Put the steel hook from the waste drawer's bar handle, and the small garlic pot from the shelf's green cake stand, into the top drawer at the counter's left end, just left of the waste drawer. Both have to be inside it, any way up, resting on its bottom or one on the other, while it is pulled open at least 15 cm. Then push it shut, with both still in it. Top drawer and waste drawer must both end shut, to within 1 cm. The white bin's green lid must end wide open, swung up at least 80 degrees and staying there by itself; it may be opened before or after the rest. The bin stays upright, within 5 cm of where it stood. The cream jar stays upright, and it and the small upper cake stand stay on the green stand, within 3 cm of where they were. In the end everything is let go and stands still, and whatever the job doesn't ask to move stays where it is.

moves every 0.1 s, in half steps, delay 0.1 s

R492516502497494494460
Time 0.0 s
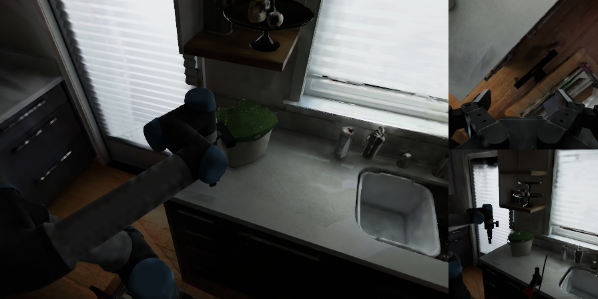C544 R487677401503600500541499409085

R483530507494488490460
R461570513485472476460
R447600519480460469465
R430628524474448459480
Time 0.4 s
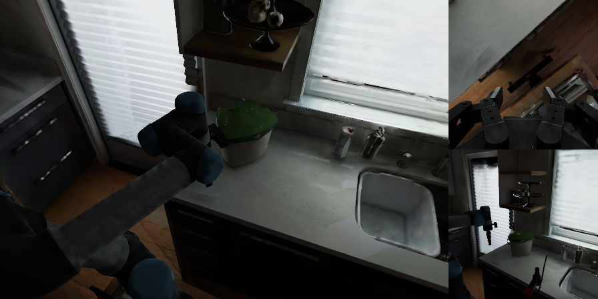C544 R482686403516599495553487416044

R427634527473446456490
R422638527470444454500
R424640528470444454500
R425638526470444454500
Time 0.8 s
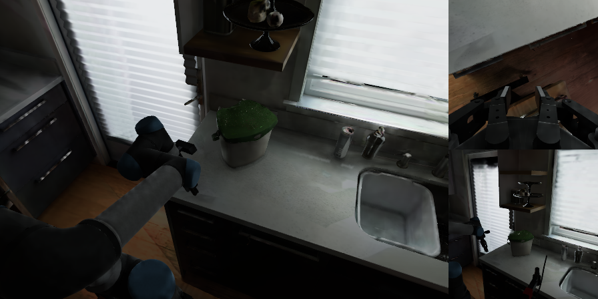C544 R469710409545589489570457443034

R426636524472444455500
R433630523472444455500
R442624524472446455500
R455618521471444453500
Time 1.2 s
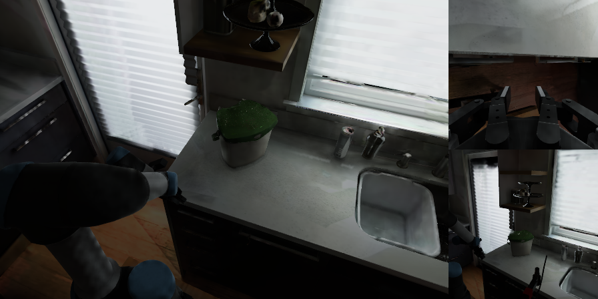C544 R457733415571570496568430477034

R462614520471444453500
R473604517472446455500
R479596518472448458500
R486580513475454462500
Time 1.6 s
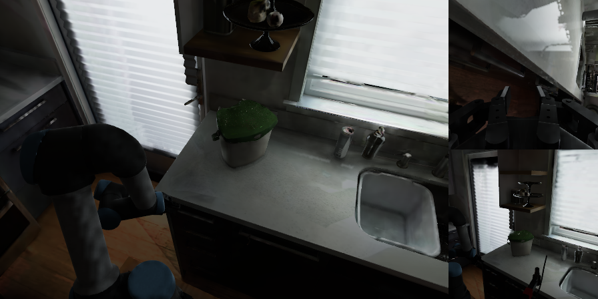C544 R451752419586549514548413510034

R490570510478460465500
R496554507483468473500
R498550508484470475500
R499542506484474478500
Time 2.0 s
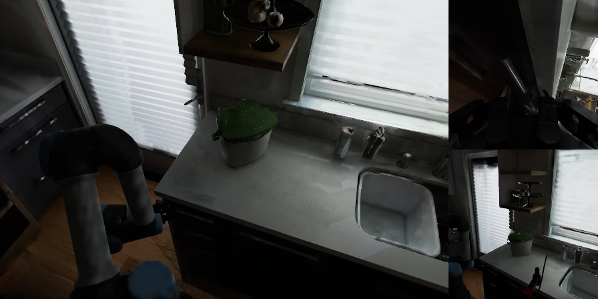C544 R450762422589535529526408528034

R497542505484474478500
R499524502491484486500
R500512500495492493500
hold
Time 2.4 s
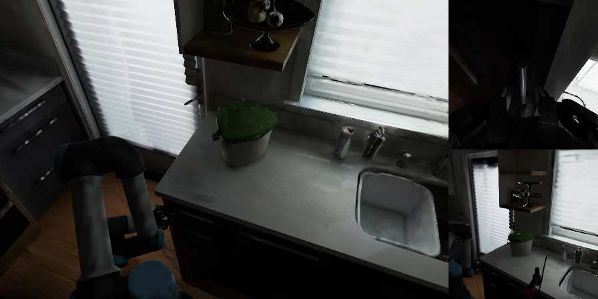C544 R450768423589528537514408536034

hold
hold
hold
R514504503
R529508509
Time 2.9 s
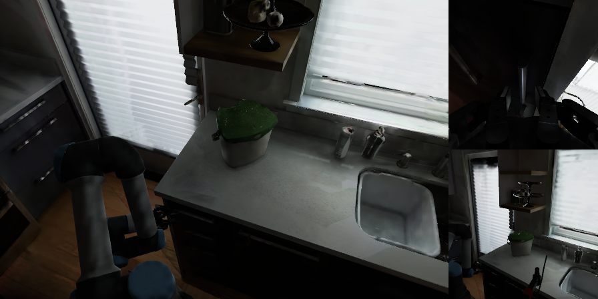C544 R450768423589528537514408536034

R548516516
R557520521
R552520521
R543516516
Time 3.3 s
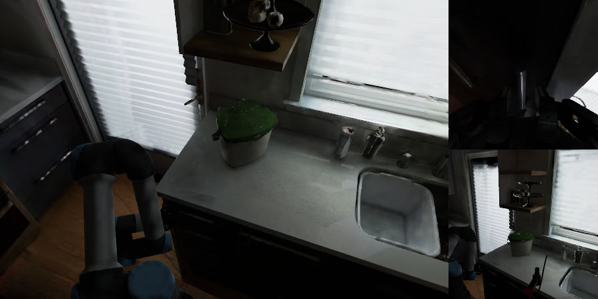C544 R459770427589528537514408536034

R523508508
R511506501
hold
hold
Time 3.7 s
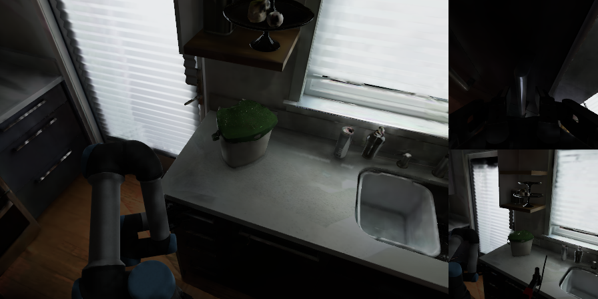C544 R462771428589528537514408536034

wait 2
R500502500499500502466
R500502500499500502466
R500500500500500500467
R500498500500500500482
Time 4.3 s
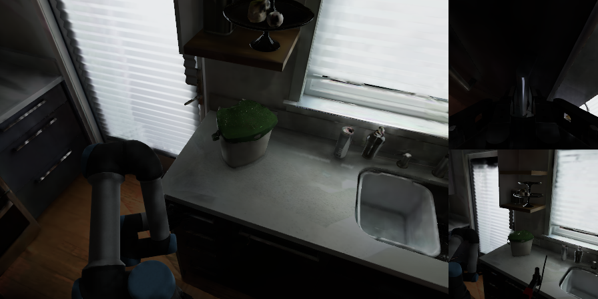C544 R462772428588528537514408537013

R498496499500500500487
R499496502502500501487
R498496499500502500487
hold
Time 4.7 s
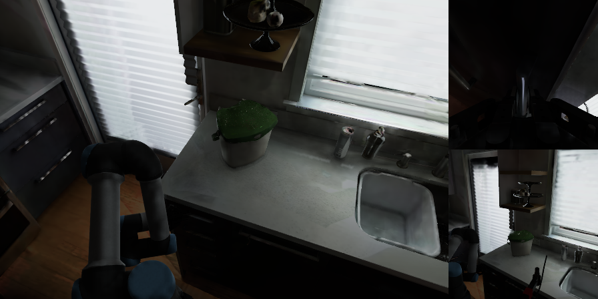C544 R461772427589528537514408537013

hold
hold
hold
R493498487
R487496473
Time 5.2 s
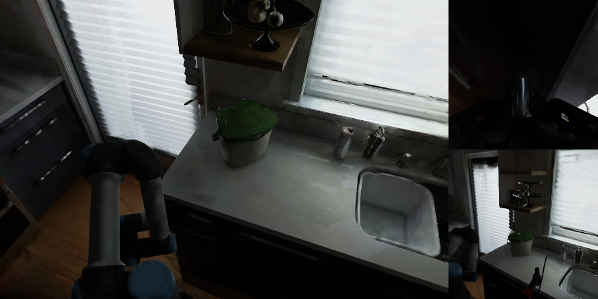C544 R461772427589529536514408537013

R476496439
R465496416
R461496400
R461496402
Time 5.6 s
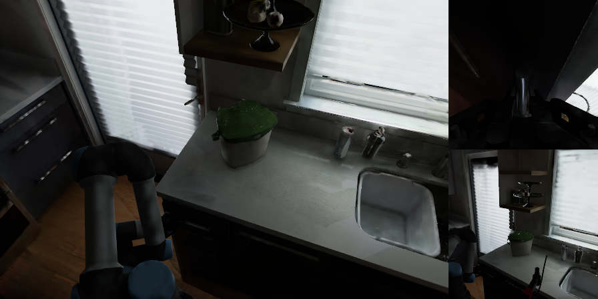C544 R456772413589529536514408538013

R464496410
R467496417
R470496425
R471496430
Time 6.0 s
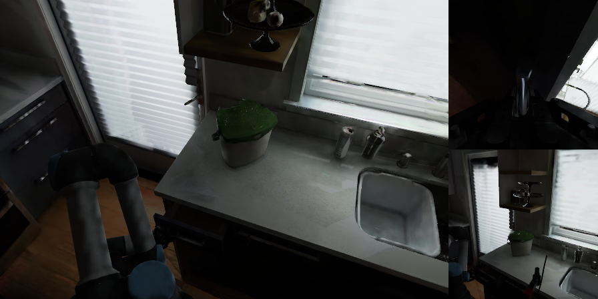C544 R450772398589529536514408538013

R472496433
R473496436
R477496445
R481496456
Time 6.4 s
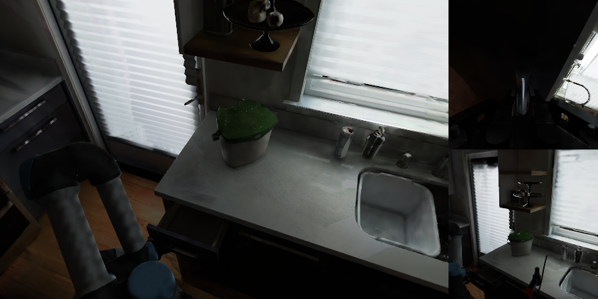C544 R446772386589529536514409538013

R488496476
R494496490
R497496501503498499529
R498496504503498499529
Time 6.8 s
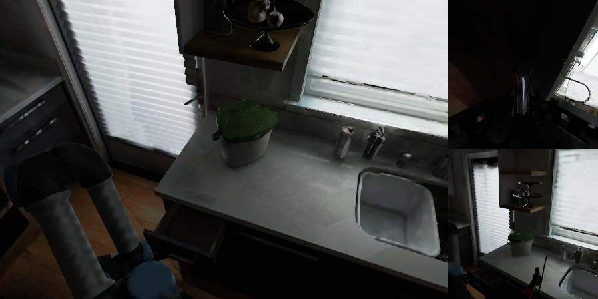C544 R444772383589529536514408538013

R498496504503498499529
R499496502502500501520
R500498500500500500508
hold
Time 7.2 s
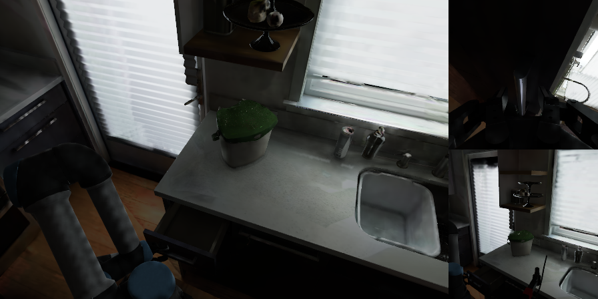C544 R444771383589528537514408537042

hold
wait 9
R488492493
R476484490
R459468487503502506488
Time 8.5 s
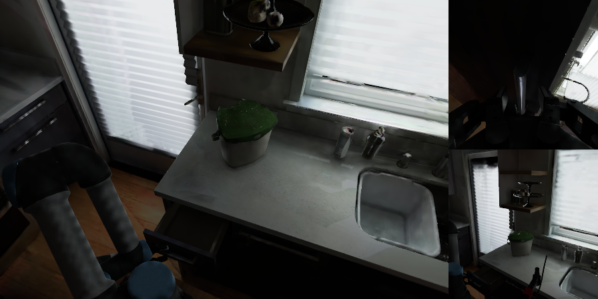C544 R443770382589528536514408537042

R453458491504504514488
R467446507509512534488
R487442525510518549500
R511440540514524564500
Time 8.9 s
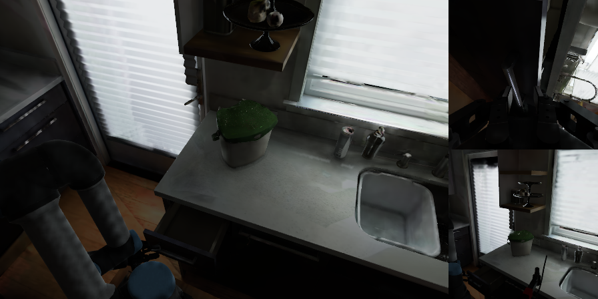C544 R437762382585542532532411532030

R520440547513526568500
R537446549514530571500
R548450550513534568500
R568462547514536564500
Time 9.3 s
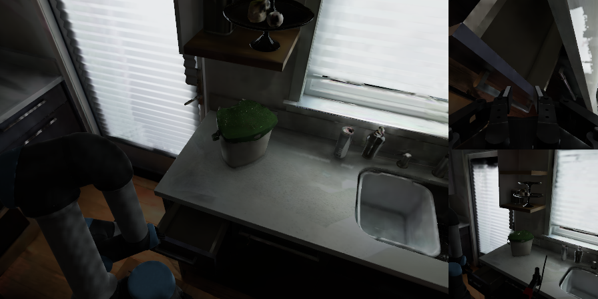C544 R443752390565572522571431516030

R578466549513538561500
R595478544513536557500
R602482543513536552500
R614490536515532549500
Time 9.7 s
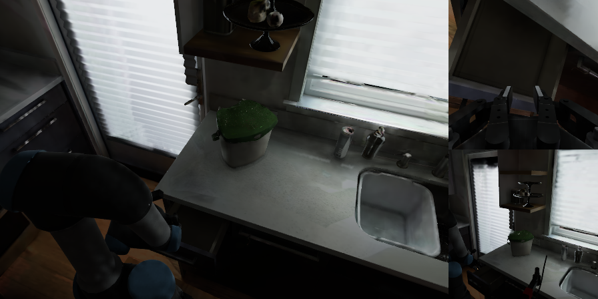C544 R458748398539591517592462493030

R619490532517530545500
R629492521523526542500
R635494515527522539500
R646500498533516531500
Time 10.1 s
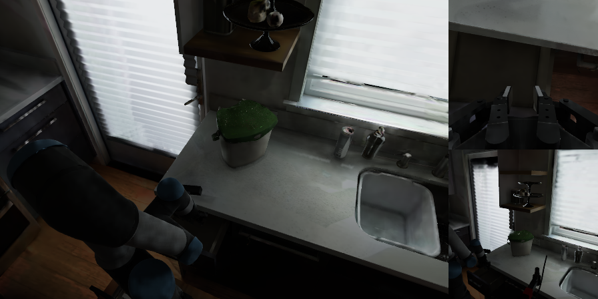C544 R481747403516596524596491473030

R652502488537510524500
R653510468544502512500
R649514459547496505500
R630542451549494497500
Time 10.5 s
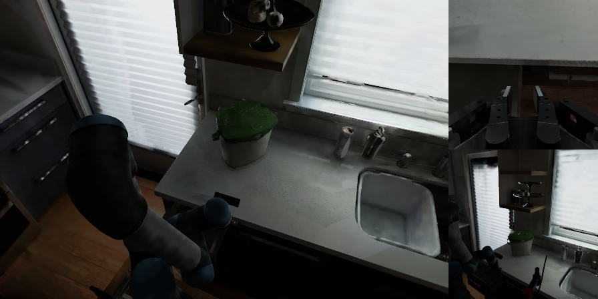C544 R507748399506588547595509471030

R614564452548494496500
R576588459539494496500
R557592465533494497500
R527574478522496498500
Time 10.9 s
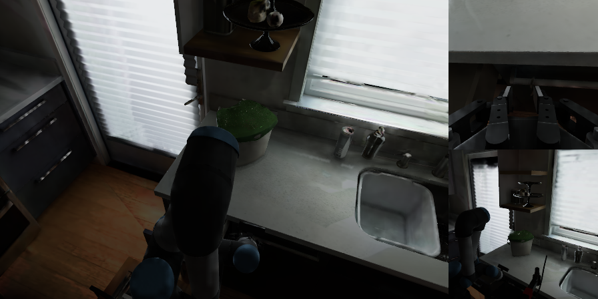C544 R523762391506572569596514477030

R522554484514498499500
R508524493
R506512497
hold
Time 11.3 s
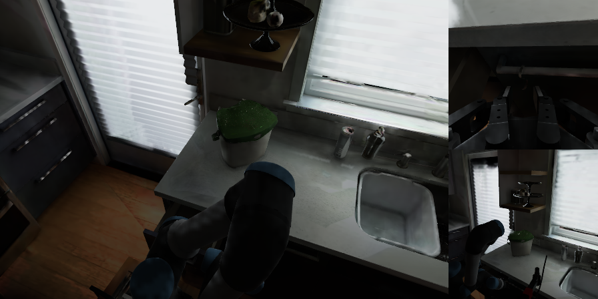C544 R525769389505568573597515479030

hold
R502514508
R502526517
R502548535
R502558547
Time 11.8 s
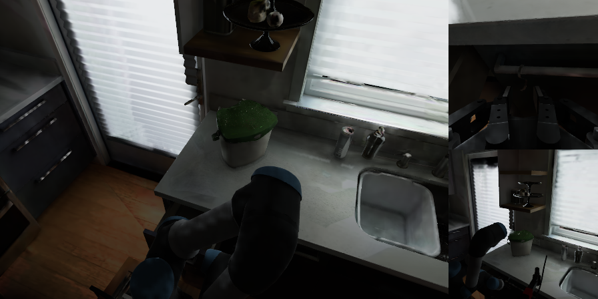C544 R526772392506568573597515479030

R501560553
R502554551
R502540542
R504534536
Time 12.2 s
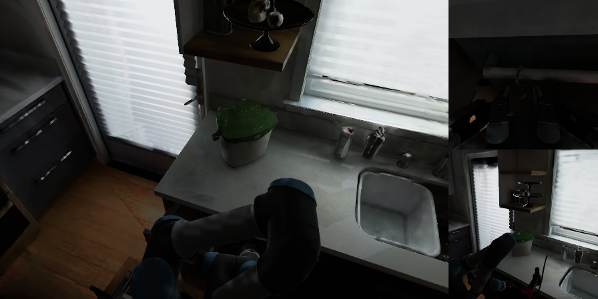C544 R526783401506568573597515479030

R500518521
R500508509
R499498502500498500470
R500494500500498500470
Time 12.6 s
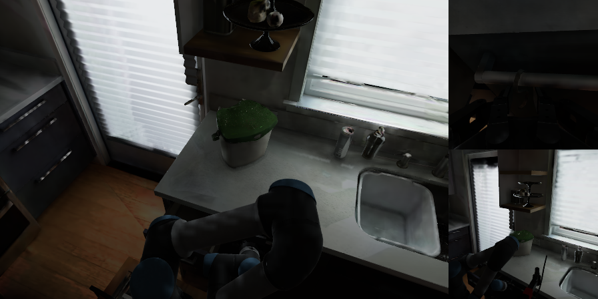C544 R526785403505568573597515479029

R500494500500500500471
R500496500500500500486
hold
R500500500500500500495
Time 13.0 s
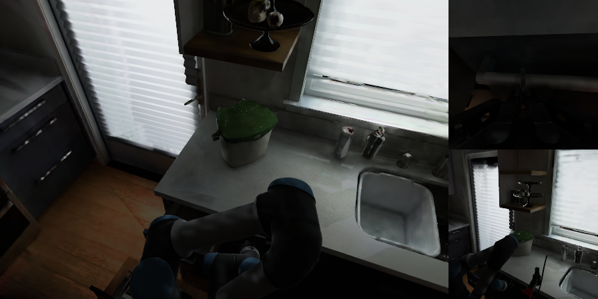C544 R526784403505568573597515480005

R502498501500500500495
hold
hold
hold
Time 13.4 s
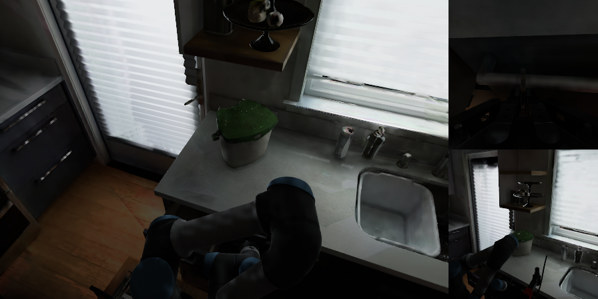C544 R526784403505568573597515479005

hold
R499492497
R498482492
R496468478
R496460466
R494446452498500499495
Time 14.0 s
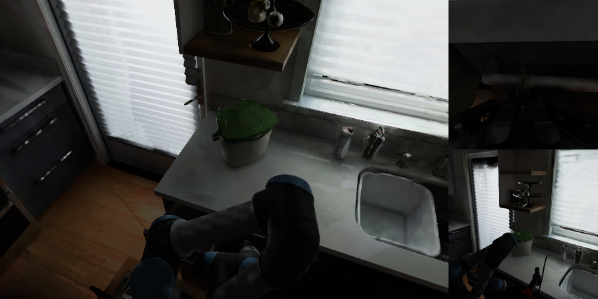C544 R526779400505568573597515480005

R493438444494500499495
R484424458479502498495
R476416473462502498495
R458410498447502497495
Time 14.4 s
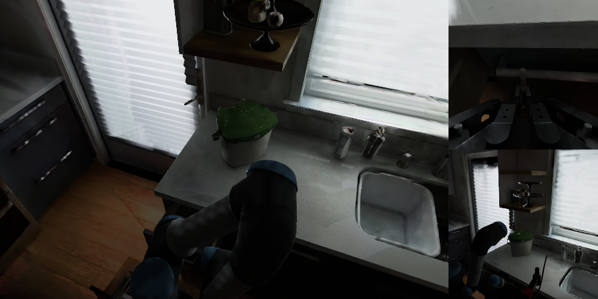C544 R523767393506576565597512477005

R448412509442502499495
R417418524441504500495
R394424529443506501495
R368446536453508502495
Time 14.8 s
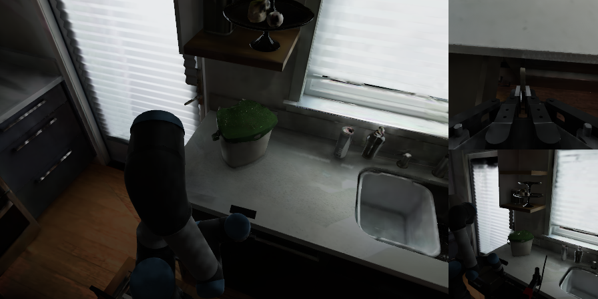C544 R510752395506594533596503473005

R359464538463510505495
R355496538474510506495
R360514537479510505495
R387558528487508502495
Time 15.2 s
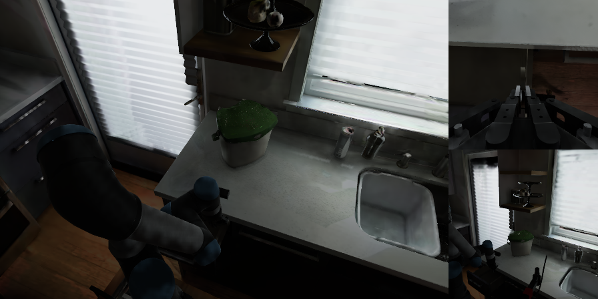C544 R484749402505599514594500467005

R415586518492506502495
R456610506497504501495
R476608498501502498496
R492600494
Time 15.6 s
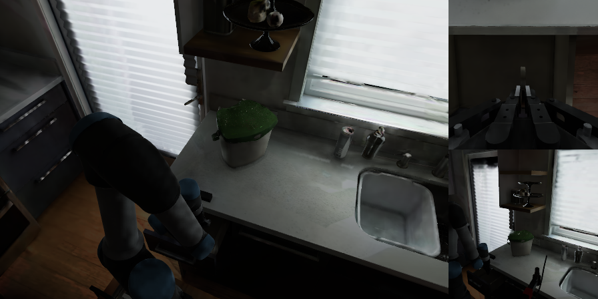C544 R474766405505599512593500464005

R495590493503500499496
R497578494
R497572496
R497558496
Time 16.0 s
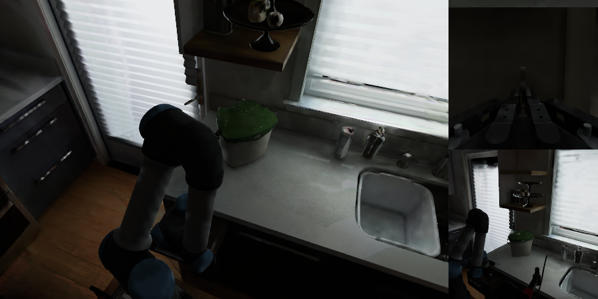C544 R473781404505599513593500464005

R498550499
R499528497500500500526
R500512500500500500526
R501500498500500500526
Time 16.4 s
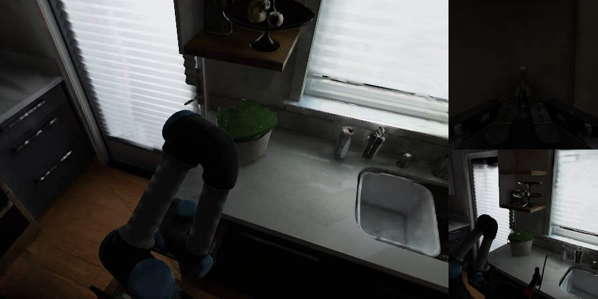C544 R473787404505599513593500464016

R500500500499500502514
hold
hold
hold
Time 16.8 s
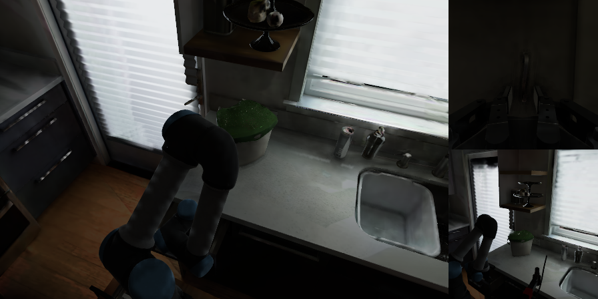C544 R473787404505599513593500464031

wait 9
R500484500
R502466501
R503426504
R502400505
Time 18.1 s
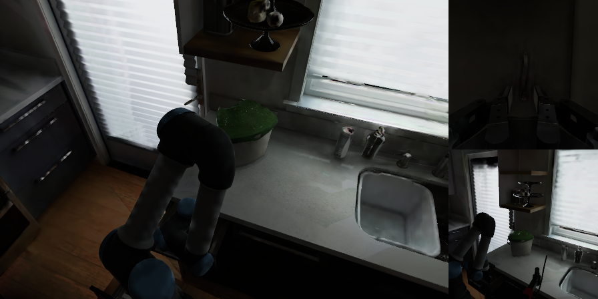C544 R473782404504599512593500464031

R501378507
R501378507
R505370512504500497470
R510364519507500495470
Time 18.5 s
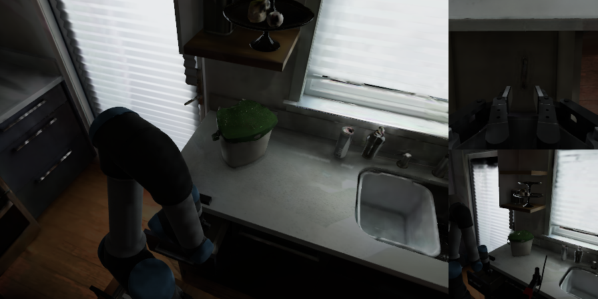C544 R474760405504599513593500464029

R524358536517500493471
R534358547525500491485
R557370564537496490500
R569380571544492490500
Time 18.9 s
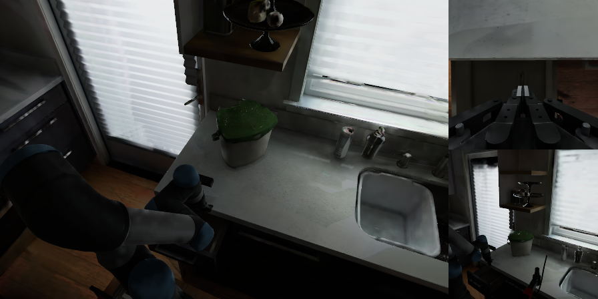C544 R479734413510596527594500465001

R593402581553486490500
R603414587558482490499
R618442590560478489499
R623456588562476490499
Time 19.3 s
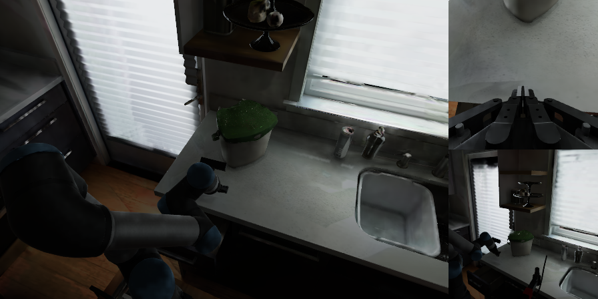C544 R497719428510580559597505476001

R627470588564474491499
R628472587563472493499
R628478587563472493499
R628478584563472493499
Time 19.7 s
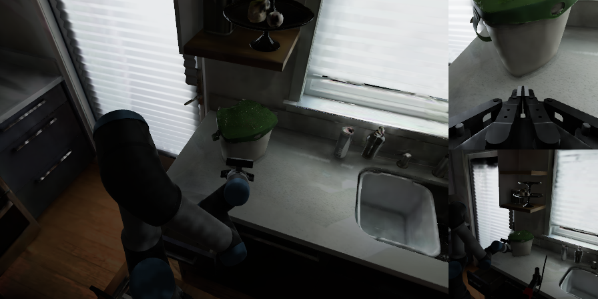C544 R520713444501551586600506495001

R612482575556476493499
R599482566548478494499
R570490547536484496499
R552494534526488498499
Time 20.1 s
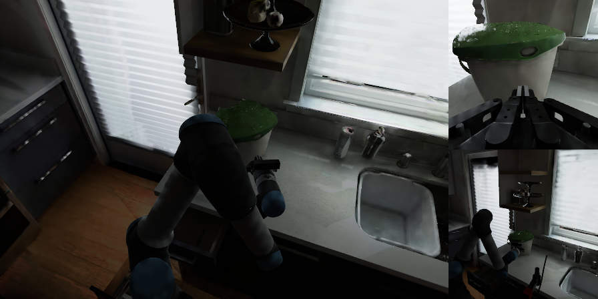C544 R538709456490521597599501510001

R524500515512496499499
R510502507
hold
hold
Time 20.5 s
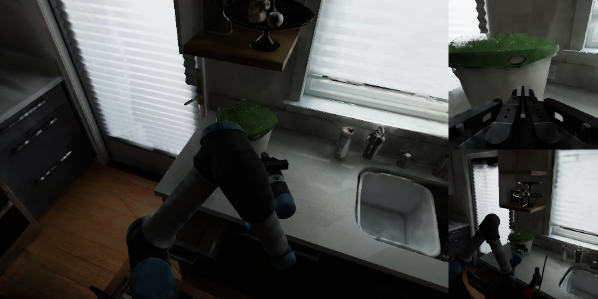C544 R541709458488516598599499512001

hold
hold
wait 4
R500502516502500501499
R501506532504500500499
